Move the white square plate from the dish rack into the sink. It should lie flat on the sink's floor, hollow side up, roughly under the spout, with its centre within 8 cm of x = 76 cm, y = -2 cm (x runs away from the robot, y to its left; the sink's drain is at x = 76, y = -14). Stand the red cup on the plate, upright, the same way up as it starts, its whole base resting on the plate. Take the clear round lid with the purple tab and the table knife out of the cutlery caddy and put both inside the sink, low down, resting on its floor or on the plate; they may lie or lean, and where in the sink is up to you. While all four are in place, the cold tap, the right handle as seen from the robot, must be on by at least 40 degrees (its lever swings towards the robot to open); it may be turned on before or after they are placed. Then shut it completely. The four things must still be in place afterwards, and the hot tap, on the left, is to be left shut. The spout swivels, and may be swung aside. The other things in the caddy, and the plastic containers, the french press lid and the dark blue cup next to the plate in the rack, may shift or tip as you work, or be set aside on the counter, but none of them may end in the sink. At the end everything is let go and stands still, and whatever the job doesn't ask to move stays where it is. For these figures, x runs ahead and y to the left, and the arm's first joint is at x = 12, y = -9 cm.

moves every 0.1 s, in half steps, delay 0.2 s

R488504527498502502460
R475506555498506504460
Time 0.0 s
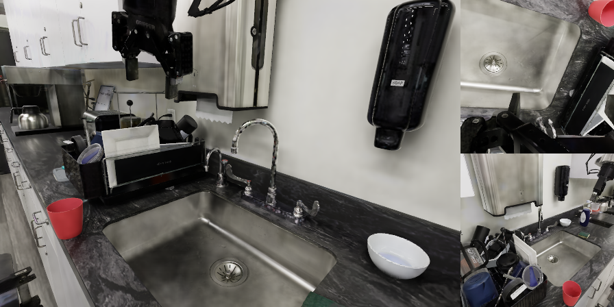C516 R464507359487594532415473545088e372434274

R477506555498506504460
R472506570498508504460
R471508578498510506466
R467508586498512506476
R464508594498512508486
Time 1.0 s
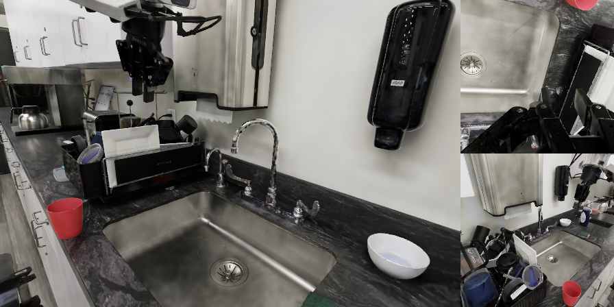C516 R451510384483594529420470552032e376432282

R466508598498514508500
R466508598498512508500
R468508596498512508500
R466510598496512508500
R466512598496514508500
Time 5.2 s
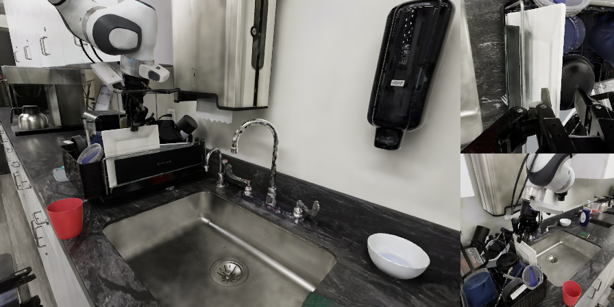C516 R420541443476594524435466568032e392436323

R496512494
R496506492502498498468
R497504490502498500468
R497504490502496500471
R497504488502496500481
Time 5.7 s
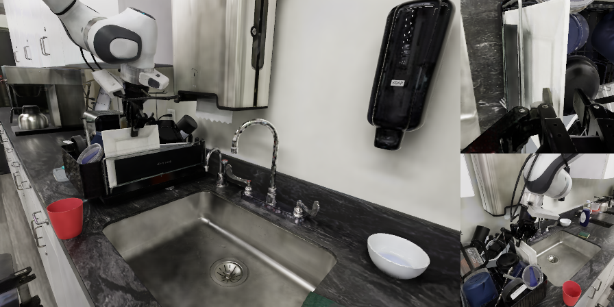C516 R420543444476594525436466569019e392437326

R499504488502496498491
R499502490
R499502490
R499502490
R499502490
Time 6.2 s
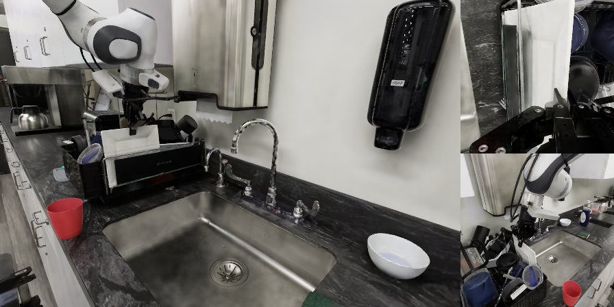C516 R420543444476594525436465568005e392437325

R499502490
R497502490
R497502490
R496482494
R496460494
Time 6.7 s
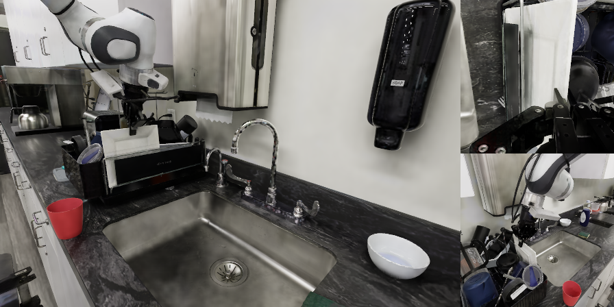C516 R420543443477594526435465567005e392437324

R494426496
R492392500
R492356502
R496334506
R500334508496506502496
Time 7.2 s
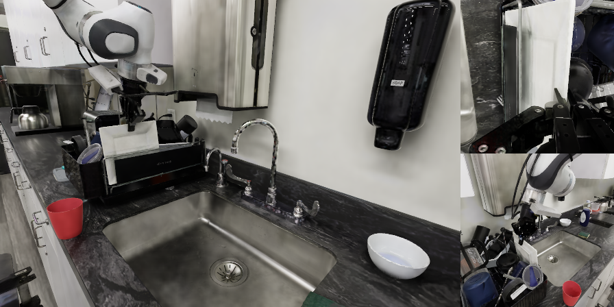C516 R418536443476594526433465565005e390436321

R503344510496506502496
R509388509496508500496
R515428509494508500496
R518460507494508500496
R518472507494508500496
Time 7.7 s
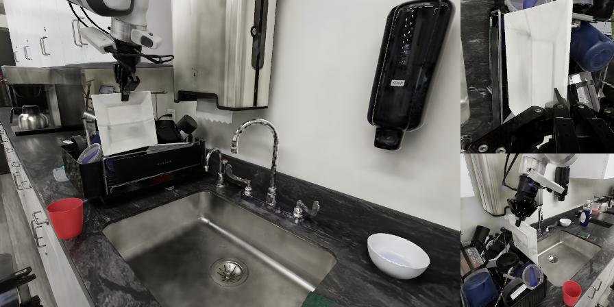C516 R416515443475593526432464564005e388434316

R517474509494508500496
R517474511496508500496
R517474513498506500496
R513476515
R509482515
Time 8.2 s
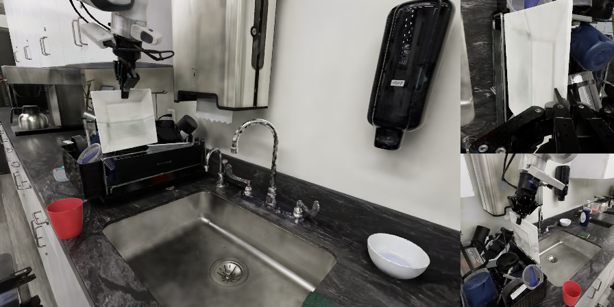C516 R417513442475594525434465567005e388434316

R503490510
R500498506
hold
hold
hold
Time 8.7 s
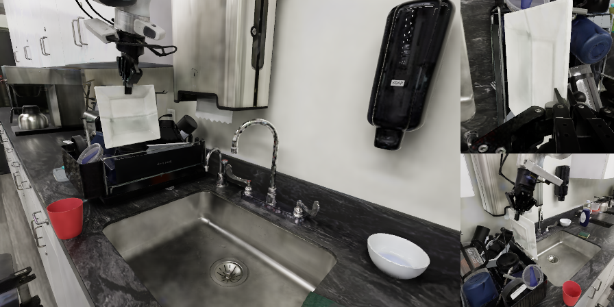C516 R418511444476594525435465567005e389434317

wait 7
R511498483498510502496
R524496467494522506496
R541496448489536509496
R556494429487546511496
R563494418487552513496
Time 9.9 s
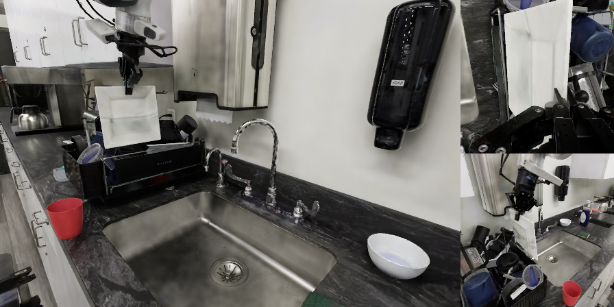C516 R420511443476594525441466573005e389434316

R561494414487554513496
R557494413487554515496
R553496415487554515496
R551498417487554517496
R551500417489556517496
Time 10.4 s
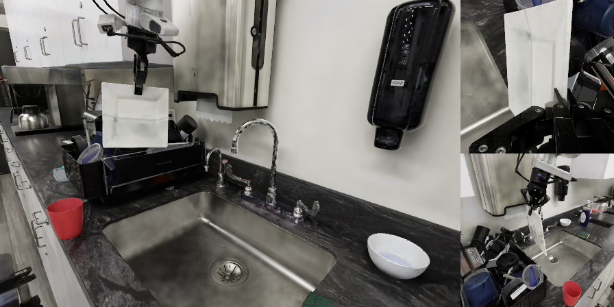C516 R433510430476594525471469590005e389433310

R551506419491556519496
R549510421493556522496
R547514423495554524496
R543516426496554526496
R540522432496554528496
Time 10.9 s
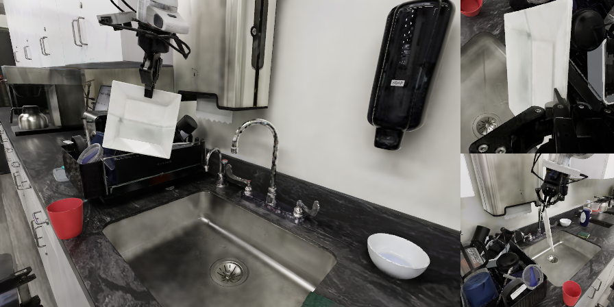C516 R445512417476594526506474596005e388432305

R540526434498554528496
R538532438498554528496
R538536442498554530496
R535542446498554530496
R537546452498554528496
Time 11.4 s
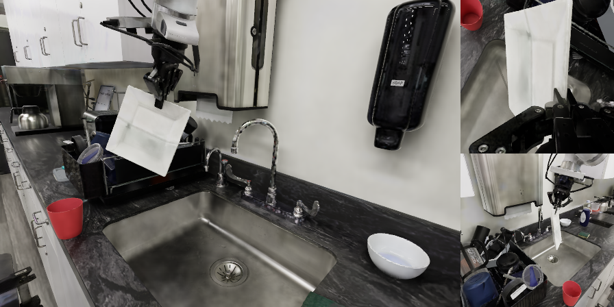C516 R455518404472591531540482590005e389432302

R537554458498554528496
R540562464498556528496
R540568470496556530496
R542572472496556530496
R540576476494554530496
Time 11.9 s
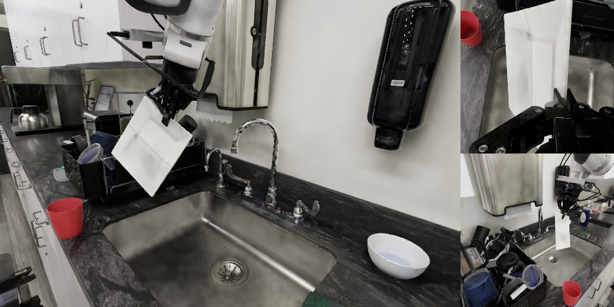C516 R462528395467587537568494573005e392432302

R539578480494554530496
R537580484494554532496
R537580486494554532496
R537582488494554532496
R535584490492554534496
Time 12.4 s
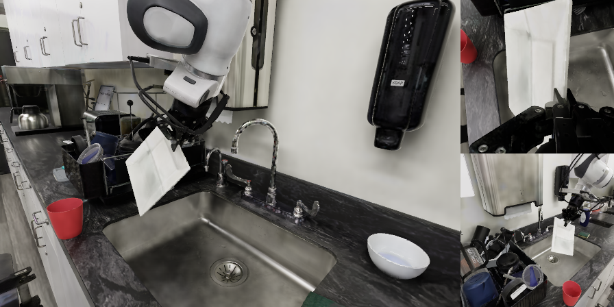C516 R468542390464583543586512550005e399434307

R532586494492552534496
R530586496490552533496
R530588502490552535496
R532586506490552535496
R531586510490550535496
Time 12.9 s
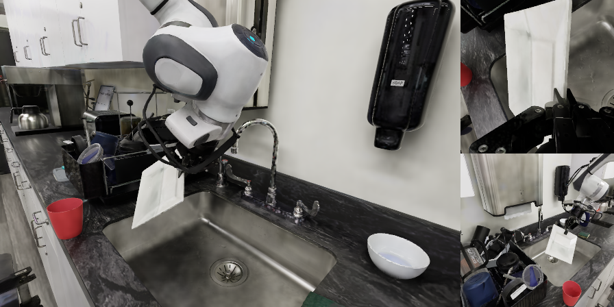C516 R471558387460578548592533521005e407438315

R531588512490550535496
R531588514490548537496
R531588516488548537496
R531588518488548539496
R529586522489546541496
